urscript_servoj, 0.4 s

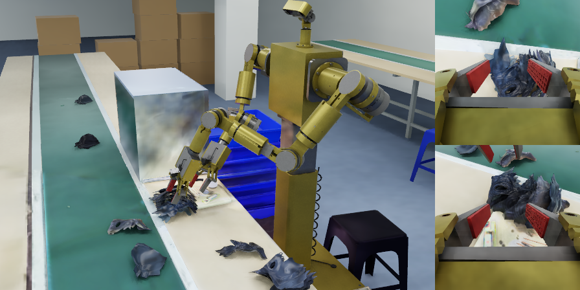R joints -73 107 31 -85 159 -71 -142, 486 51 69, 64 30 -71, 42 -91 0, 59. L joints -124 -100 134 -81 -11 87 -52, 605 117 82, 36 -25 -90, 2 -96 27, 64. Camera 990 1676 870, -32 -88 -34, -94 34 0
servoj([-1.2773, 1.8611, 0.5410, -1.4785, 2.7798, -1.2408, -2.4845]) # right
rq_move(73) # right
servoj([-2.1656, -1.7525, 2.3379, -1.4123, -0.1961, 1.5135, -0.9121]) # left
rq_move(57) # left

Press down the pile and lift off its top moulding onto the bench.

servoj([-1.3031, 1.8733, 0.5623, -1.4790, 2.7592, -1.2312, -2.5122]) # right
rq_move(70) # right
servoj([-2.1946, -1.7154, 2.3850, -1.3691, -0.2490, 1.4578, -0.9427]) # left
rq_move(52) # left
